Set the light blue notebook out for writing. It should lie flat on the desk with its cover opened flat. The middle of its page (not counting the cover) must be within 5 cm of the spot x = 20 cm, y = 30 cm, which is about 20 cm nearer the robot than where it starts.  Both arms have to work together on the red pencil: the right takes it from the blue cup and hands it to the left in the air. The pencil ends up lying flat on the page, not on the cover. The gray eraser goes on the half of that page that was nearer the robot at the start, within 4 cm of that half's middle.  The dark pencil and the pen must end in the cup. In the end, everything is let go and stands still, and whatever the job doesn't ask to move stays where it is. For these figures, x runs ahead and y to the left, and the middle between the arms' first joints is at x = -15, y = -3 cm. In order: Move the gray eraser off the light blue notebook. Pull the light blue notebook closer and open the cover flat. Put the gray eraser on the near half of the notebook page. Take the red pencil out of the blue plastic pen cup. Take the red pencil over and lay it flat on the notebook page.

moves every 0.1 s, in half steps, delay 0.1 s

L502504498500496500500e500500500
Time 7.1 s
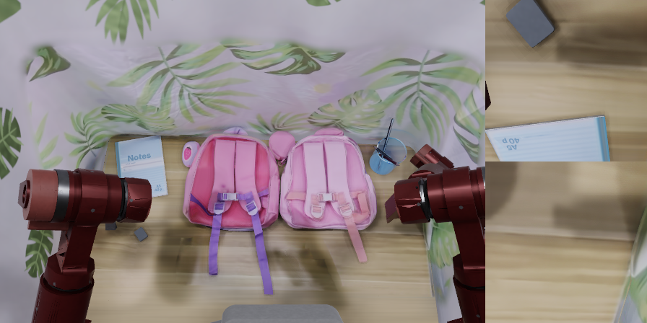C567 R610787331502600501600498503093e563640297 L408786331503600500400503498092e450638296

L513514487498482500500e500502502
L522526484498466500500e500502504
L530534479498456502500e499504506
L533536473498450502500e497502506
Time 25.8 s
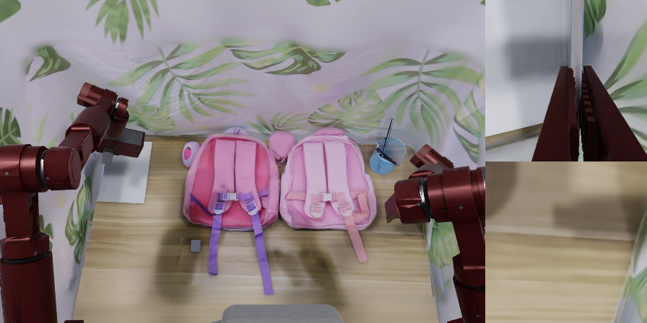C567 R610787331502600501600498503093e563640297 L393775374459591501409459502002e422641308

L500488500
hold
hold
hold
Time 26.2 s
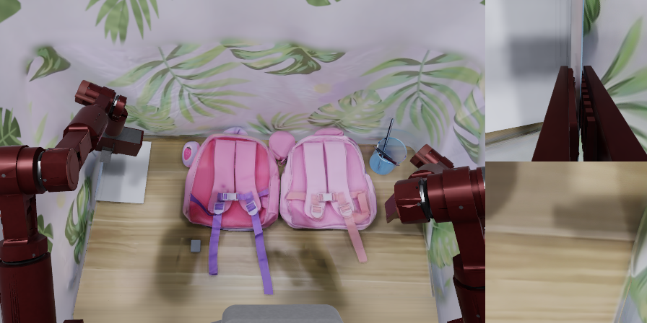C567 R610787331502600501600498503093e563640297 L393773374459591501409459501002e423639307

L509500493e507496495
L531500473498502496500e520484484
L555500445497504490500e535470467
L571498420495504486500e551460450
L573496402495502486500e562456437
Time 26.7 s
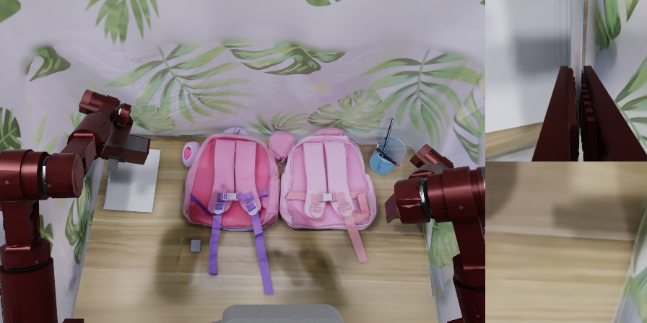C567 R610787331502600501600498503093e563640297 L404773363466594499406466505002e429634300

L566494389499500488500e567456428
L552492384501496492500e569458420
L534492391503492494500e567468420
L519494397502492496500e563476423
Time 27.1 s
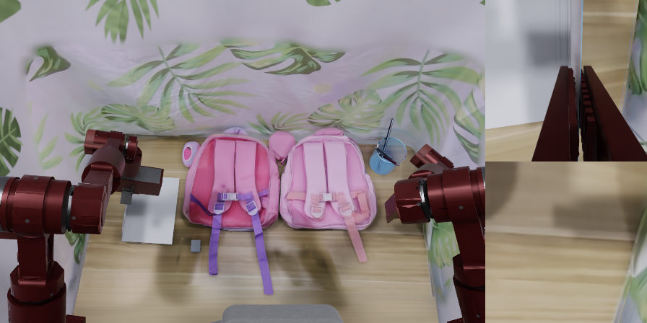C567 R610787331502600501600498503093e563640297 L415772338474596498404474502002e442626286

L507494416504490498500e552484432
L499496440506490501500e539490447
L497496466504494500500e523494468
L499498486e509498487
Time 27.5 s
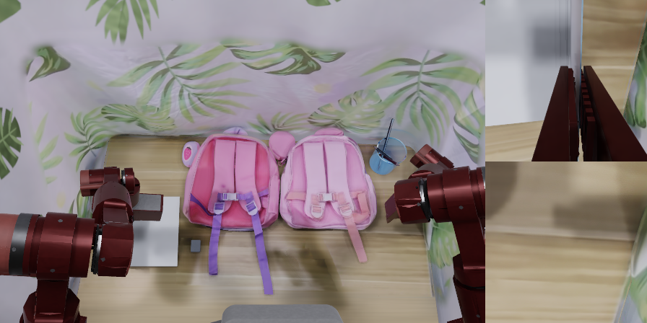C567 R610787331502600501600498503093e563640297 L416772324474597499403474496002e451623275

hold
hold
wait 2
L500510500
L500518500
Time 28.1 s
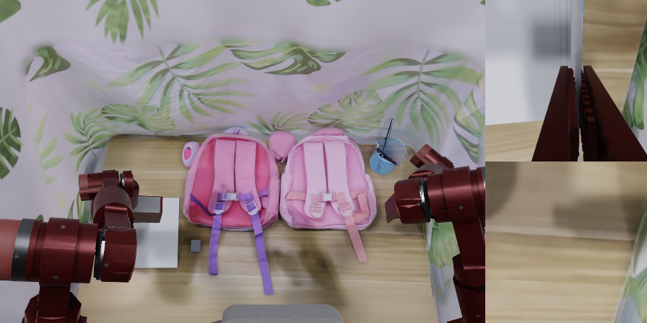C567 R610787331502600501600498503093e563640297 L416772324474597499403474496002e451623274

L500512498500500500508e473494516
L498502500500500500508e465488511
L490498501490500497500
L482496498480500498500
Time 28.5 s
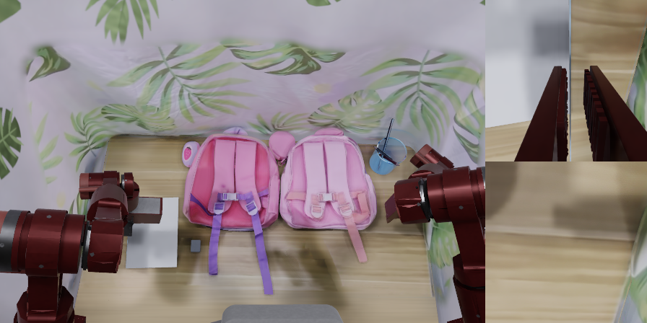C567 R610787331502600501600498503093e563640297 L415773324475597497403475496008e446623278

L476496500478500498500
L474498500476500496500e444508547
L474500498476500496505e439510549
L474502498478500498505
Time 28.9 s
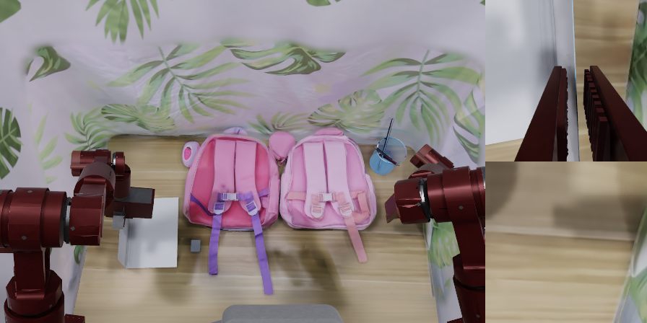C567 R610787331502600501600498503093e563640297 L410773324476596482403476500010e439625286

L474502500478498498500
L474504498476498496500
L474506500478500496505
L474508498478500498505
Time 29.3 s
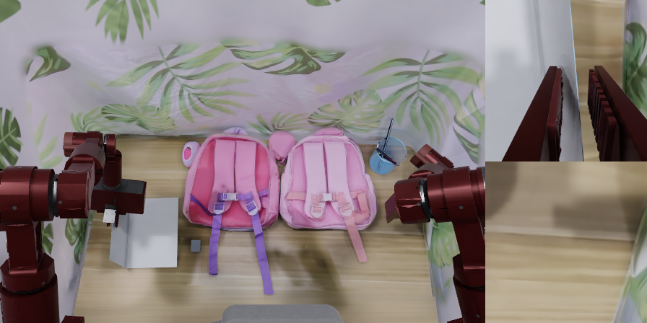C567 R610787331502600501600498503093e563640297 L404773324479591464402479504016e431630296

L476510498486498497500
L476514498e466510517
L476512496500498498506
L476508500500498496506
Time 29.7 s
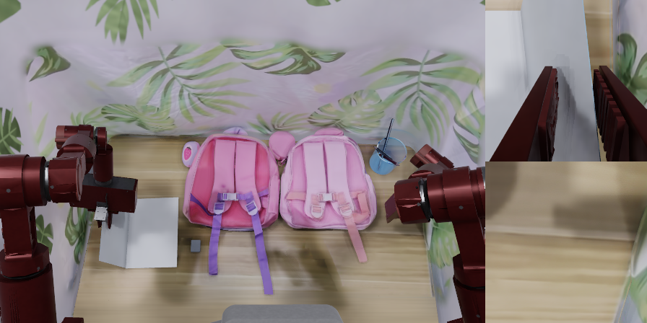C567 R610787331502600501600498503093e563640297 L399775323481589459402481504022e425634301

L476508500501498494505
L474510498
L476510498498498496500
L476512498498496496500
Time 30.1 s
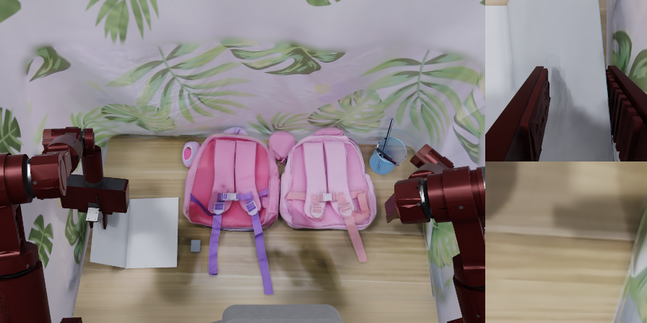C567 R610787331502600501600498503093e563640297 L394777323485589458401485503026e419635303

L476514498500496496506
L478514498501498494506
L480518498501498494505
L482520500
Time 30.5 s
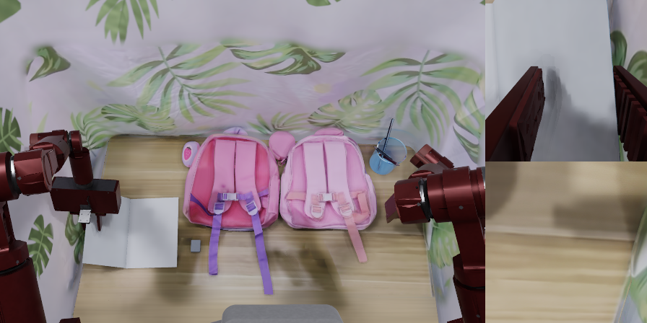C567 R610787331502600501600498503093e563640297 L389781322489590458401488501035e412637305

L484520499500498496505
L486522499501498494500
L488524499499496494505
L488524499499496494500
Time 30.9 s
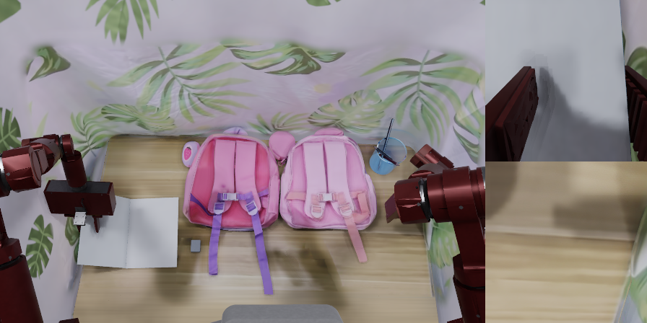C567 R610787331502600501600498503093e563640297 L386785323492590458400492500042e407639307

L490524499500498496505
L492524499500498496505
L494526497500498496507
L496528498500500498505
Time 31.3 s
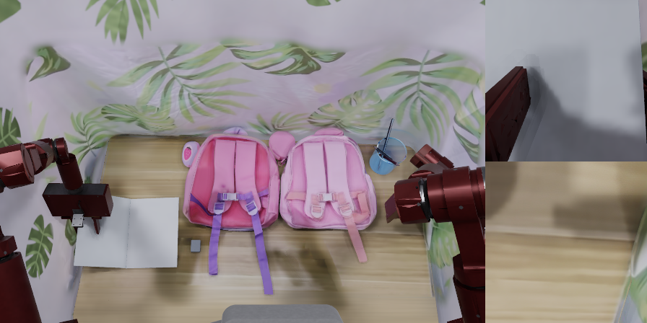C567 R610787331502600501600498503093e563640297 L384790322496591458400494499050e403643309

L498526500500500500507
L500524500500498502505
L500516498
L502514500500500500509
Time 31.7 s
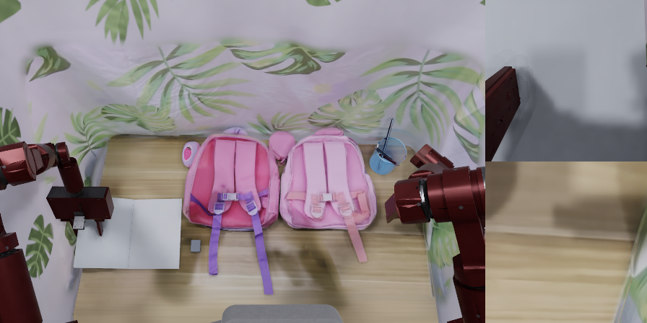C567 R610787331502600501600498503093e563640297 L383795322496591458400495499059e402646312

L506518501500500500508
L504516500
L496510500
L488506499
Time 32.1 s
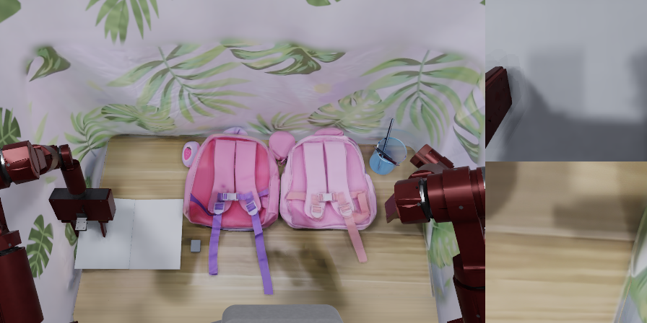C567 R610787331502600501600498503093e563640297 L383798322495591458400495499069e401648313

L488498499
L490492499
L496484500
L500476500
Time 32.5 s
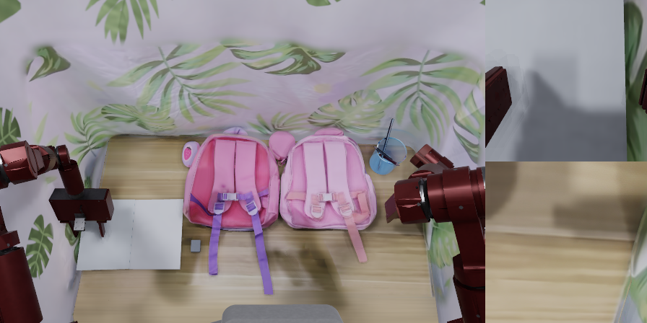C567 R610787331502600501600498503093e563640297 L382797323496591458400495498069e401648312

L504474500
L508474501
L504484500
hold
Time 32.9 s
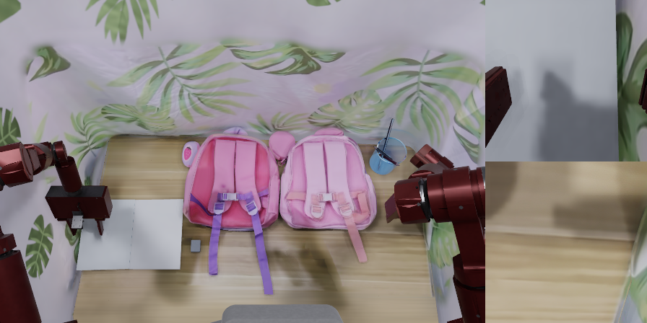C567 R610787331502600501600498503093e563640297 L383792323496591458400495498069e401645310

hold
hold
L523502508504500498500e508496499
L584508528514502495500e539486495
L655514540525504492500e575474487
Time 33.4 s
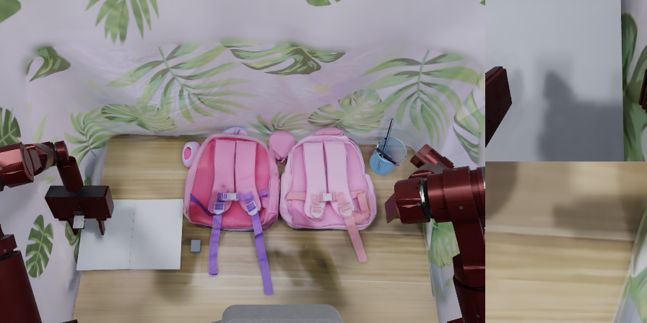C567 R610787331502600501600498503093e563640297 L390793325497593462400496499069e407642309

L708514534533504493500e606466477
L728510510535504493500e624462463
L721508479533504495500e631466451
L689508450528500498500e625474445
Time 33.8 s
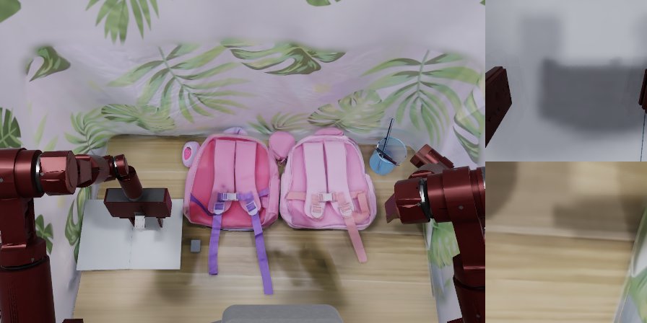C567 R610787331502600501600498503093e563640297 L437796328502599487400502500069e428636302

L643510432522500502500e611484446
L592510436518500504500e584492453
L548508458510500503500e551496470
L516504483e519500490
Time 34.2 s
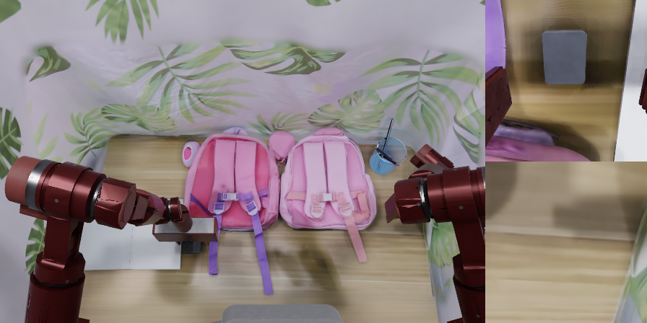C567 R610787331502600501600498503093e563640297 L459798315500600499400500500069e447633294

hold
hold
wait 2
L500508500500500500493
L500518500500498500493
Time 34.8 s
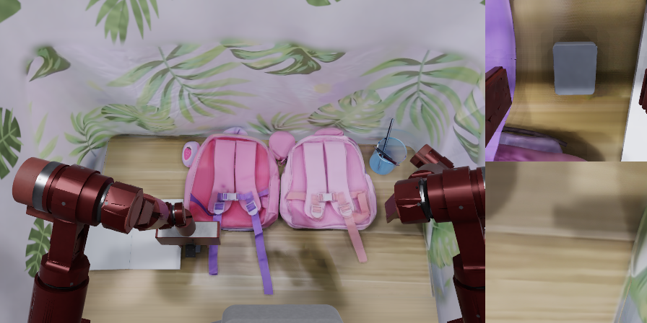C567 R610787331502600501600498503093e563640297 L459798315500600500400500500066e449634293

L500520498500498500491
L500520498500500500492
L500512498
L498512498500500500492e486510517
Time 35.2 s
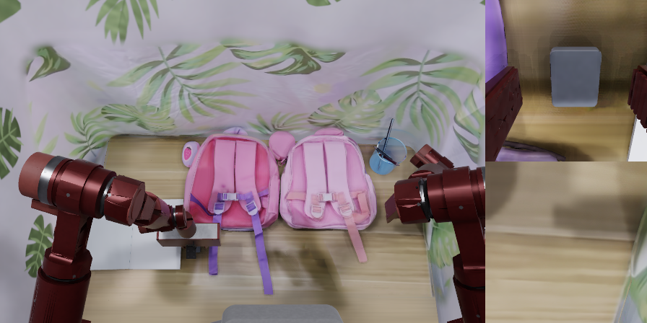C567 R610787331502600501600498503093e563640297 L459802315500600500400500499056e448637297

L498514498500500500492e486512521
L500512498
L500512500500500500492
L500512500500500500492
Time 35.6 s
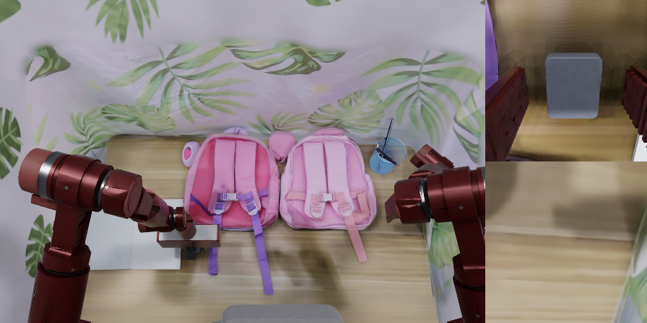C567 R610787331502600501600498503093e563640297 L459804315500600500400500499047e446638300

L500506498500500500478
L500502500500500500480
L500500500500500500493
L500500500500500500495
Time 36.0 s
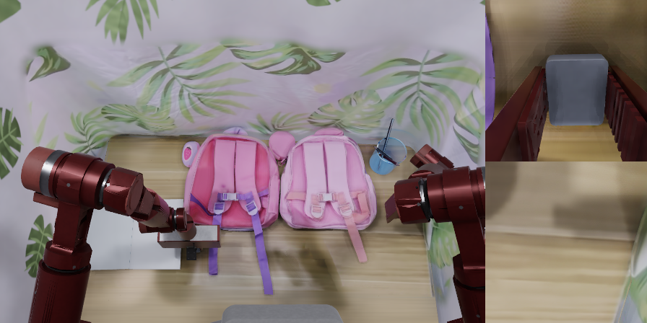C567 R610787331502600501600498503093e563640297 L459806315500600500400500499028e446639300

L502488500500500500495
L500478500500500500495
L500474502500500500505e487478485
L500474500e485478485
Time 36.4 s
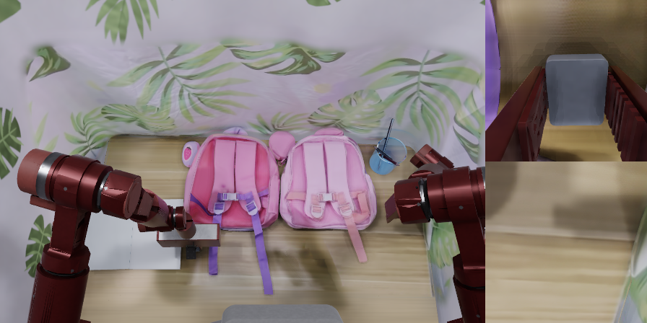C567 R610787331502600501600498503093e563640297 L459803315500600500400500498028e446637299

L500484500
L502496502
hold
hold
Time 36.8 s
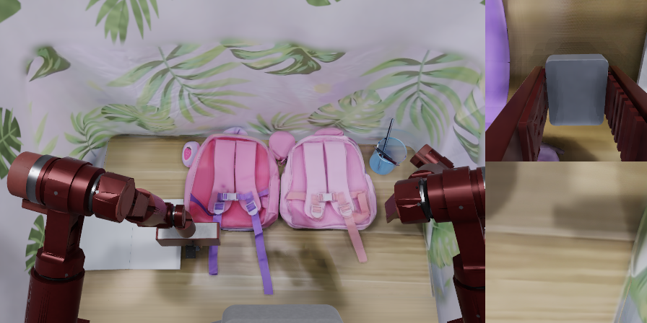C567 R610787331502600501600498503093e563640297 L459800315500600500400500499027e442635298

L484498503e486498505
L445496511e453494514
L401496511502500500500e416492523
L377500501e392492523
L377504487e386496520
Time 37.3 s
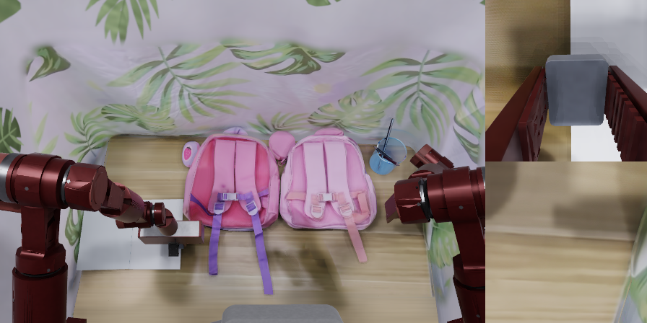C567 R610787331502600501600498503093e563640297 L441800316499600501400499500027e430634300

L398506477e401500511
L435504480e437502504
L477502492e478500500
L496500500
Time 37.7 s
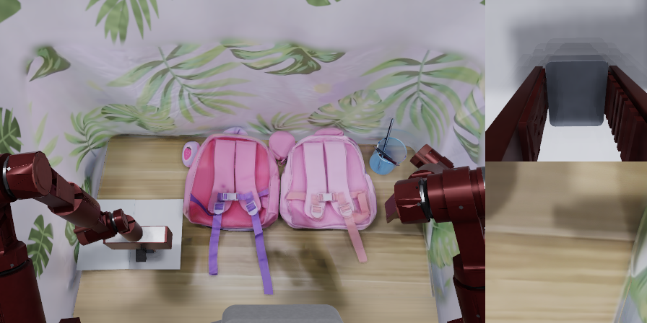C567 R610787331502600501600498503093e563640297 L426800313499600501400499499027e414634302

hold
hold
hold
R500494500500500500490 L500512500
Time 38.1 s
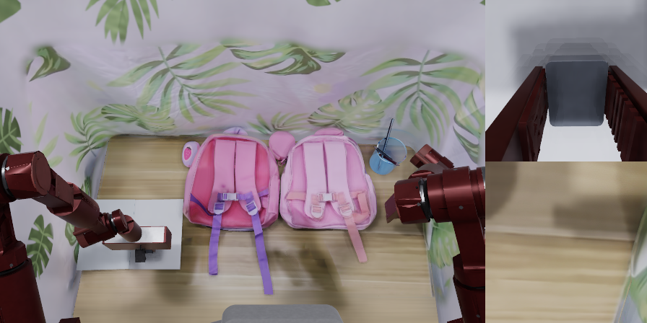C567 R610787331502600501600498503093e563640296 L425800313500600501400500498027e414634303

R500488500500500500490 L500524500
R500490500e529476495 L500518498
R500490500500500500487e539470493 L500510498
R498486502500500500488 L500510500
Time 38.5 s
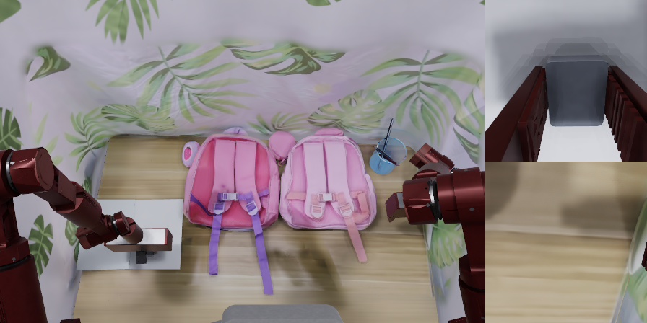C567 R610785331502600501600498503081e565637295 L425804312499600501400499498027e413637305

R500484502500500500485 L500506500498500500514
R500486500500500500487e525478490 L500500500498500500514
R502486500500500500485e531474489 L500488500500500500508
R498484500500498502487 L500478500
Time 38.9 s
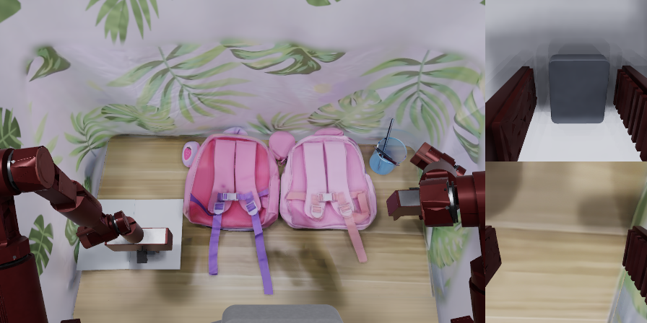C567 R610781331502600501600498503057e569633293 L426804313500600500400500498043e413636305

R500484500500500500484 L500472500
R500486500500500500487 L500472502
R500486500500500500485e523480488 L498472502
R500484500500500500488e525478486 L498472500
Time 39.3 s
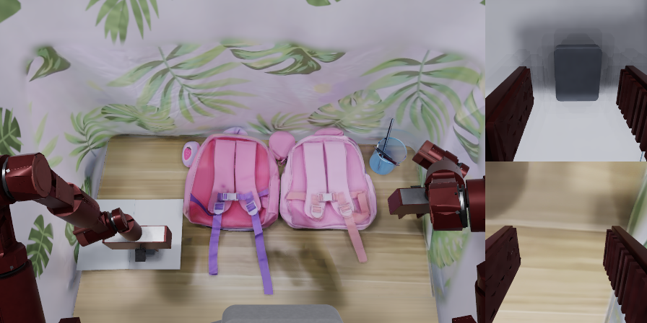C567 R610778331502600500600498503036e571631291 L426798313500600500400500499044e415632300

R500490500500500500495 L500484502
L500496502
hold
hold
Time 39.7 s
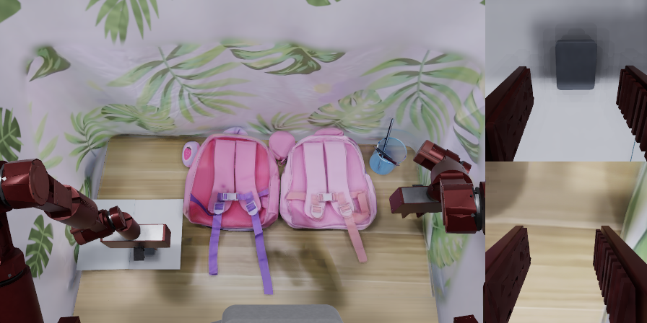C567 R610777332502600501600498503033e573629290 L426796313500600501400500499044e416629298

hold
R497498512e504500502
R492490541502498502500e507504509
R487478573501498506500e511510517
R487466597e514514525
R487460605e516516527
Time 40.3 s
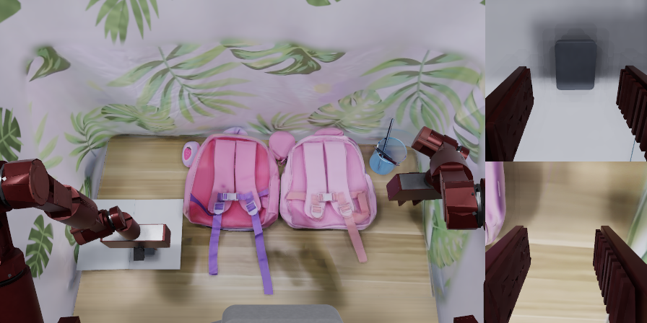C567 R608772345500600501600500503033e575630292 L426796313500600501400500499044e416629298

R489456603498500502500e515518529
R492456590e514520527
R494462570e510514519
R498478540500500498500e507508513
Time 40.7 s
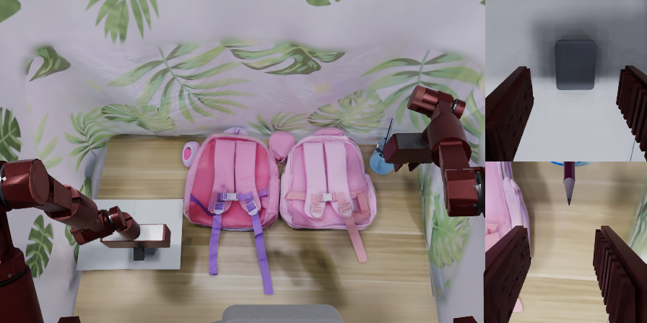C567 R606764363499600500600501503033e577633297 L426796313500600501400500499044e416629298

R501492514e502504504
hold
hold
hold
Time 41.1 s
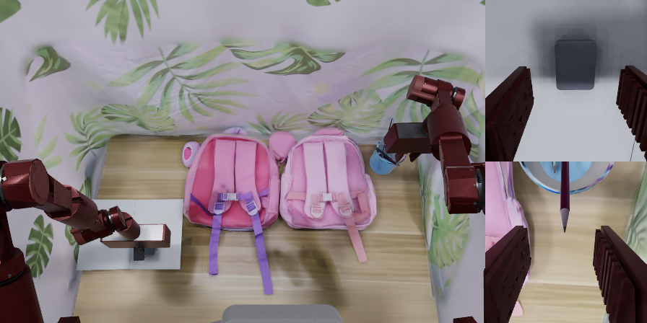C567 R606762367500600501600500503033e578634298 L426796313500600501400500499044e416629298

hold
R500510502498500500492
R502520504500500500492
R502526504
R499526506e466532517
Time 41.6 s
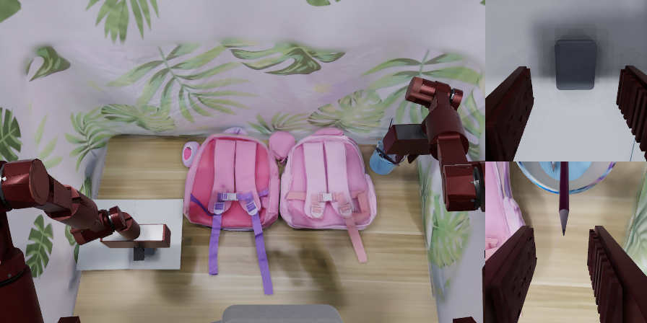C567 R607764367500600500600500503026e577636300 L426796313500600501400500499044e416629298

R499526506498498500500e458538518
R499524506
R500526504
R502526504
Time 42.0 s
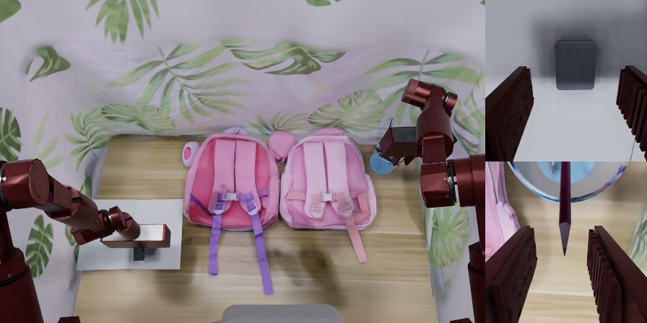C567 R606771368500600499600500504026e573642303 L426796313500600501400500499044e416629298

R500524504500498500500e489520511
R499524506e489520513
R501526506
R500526504
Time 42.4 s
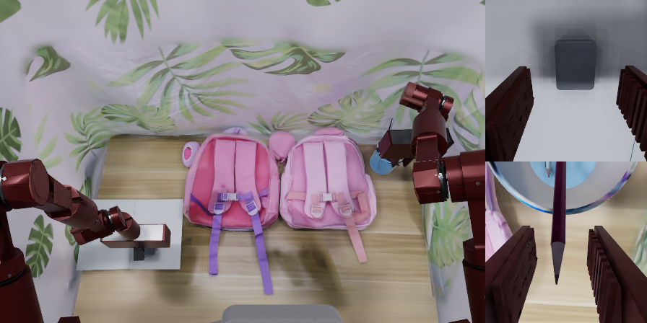C567 R607776369500600499600500504026e572645306 L426796313500600501400500499044e416629298

R500518502
R500512500
R500506500500498500480
R500502500500498500480
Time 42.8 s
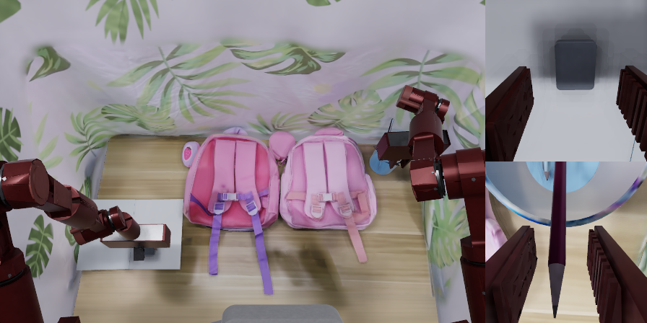C567 R607779370500600499600500505010e572647308 L426796313500600501400500499044e416629298

hold
hold
R500496498
R501492494
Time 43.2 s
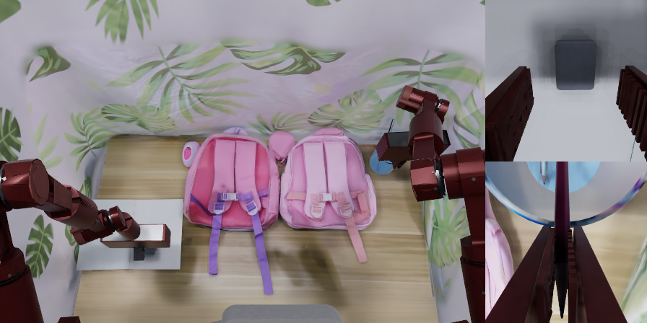C567 R607779370500600499600500505005e572647307 L426796313500600501400500499044e416629298

R501486490500500500507
R501480488
R501478486
R499478486
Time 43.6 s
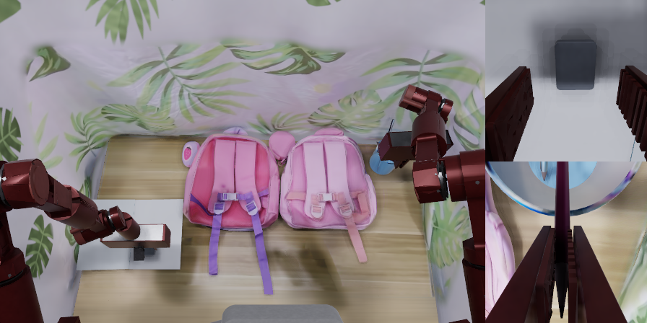C567 R607776368500600500600500505005e572645306 L426796313500600501400500499044e416629298

R499478484
R501476486
R501478486
R501478486
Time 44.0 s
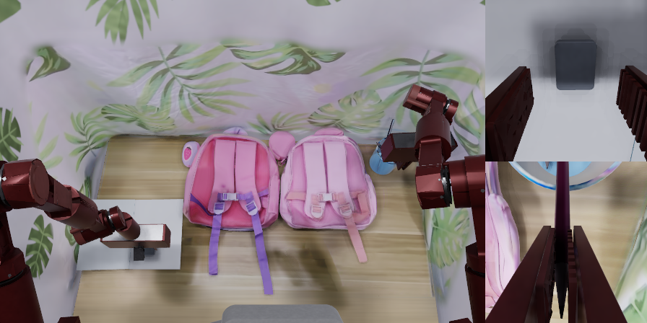C567 R607771365500600500600500505005e571641302 L426796313500600501400500499044e416629298

R501478486
R501478486
R499478484
R499478484
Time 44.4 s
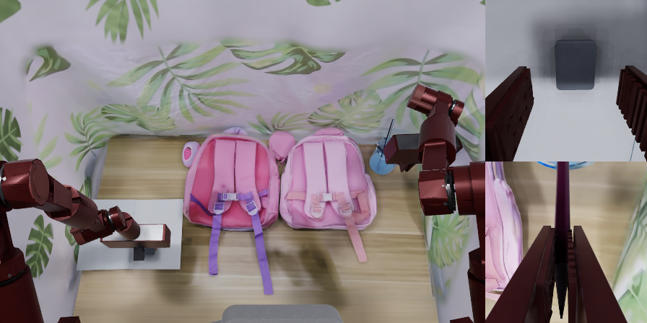C567 R607766362500600500600500505005e571637298 L426796313500600501400500499044e416629298

R501478486
R501478486
R501478486
R501476486
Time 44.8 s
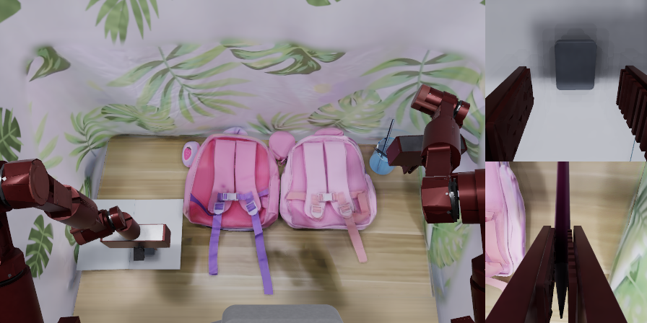C567 R607762358500600500600500505005e570634294 L426796313500600501400500499044e416629298

R501476486
R501478486
R501478484
R501478484
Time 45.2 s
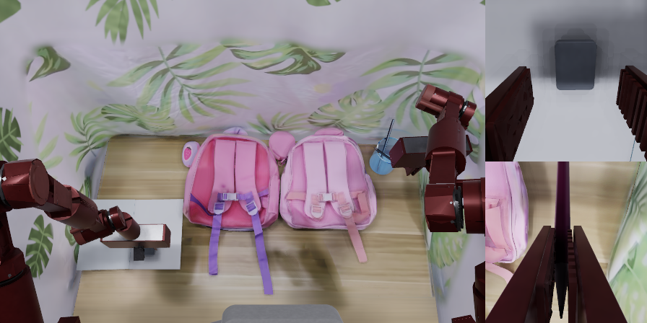C567 R607757355499600500600501505005e569631290 L426796313500600501400500499044e416629298

R501478486
R501478486
R501488492
hold
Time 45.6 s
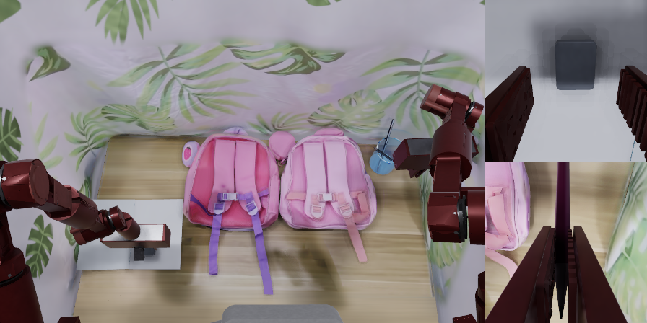C567 R607753352499600500600501505005e568629286 L426796313500600501400500499044e416629298

hold
hold
R488498501502496502500e499496494
R458498500502488504500e495490484
R418496501503478506500e491484471
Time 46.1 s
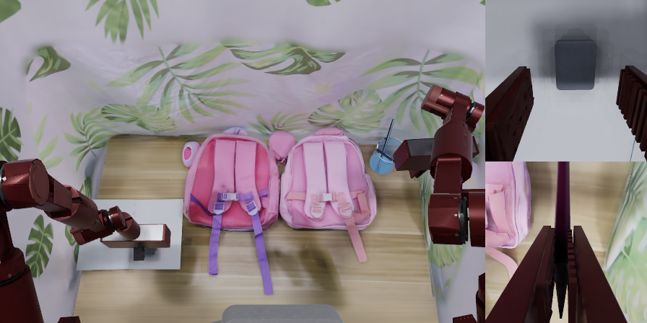C567 R606752351499600500600501508005e568628285 L426796313500600501400500499044e416629298

R382492498505466507500e486478459
R350486489505456508500e483474446
R329480479507448509500e481474438
R318476466509444509500e480474430
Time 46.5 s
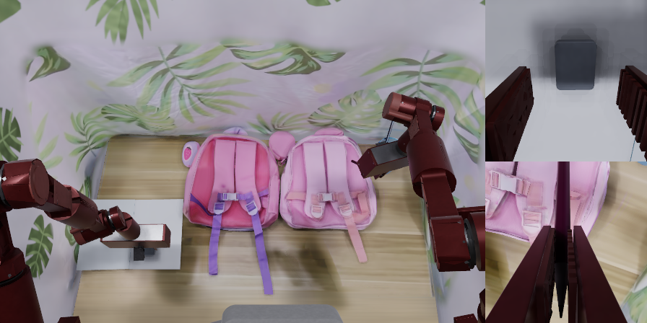C567 R573750349491600503591507540005e564623274 L426796313500600501400500499044e416629298

R312472449511440509500e482474426
R315472435511440507500e485476424
R328470427512442505500e484482426
R343472418512446505500e488486431
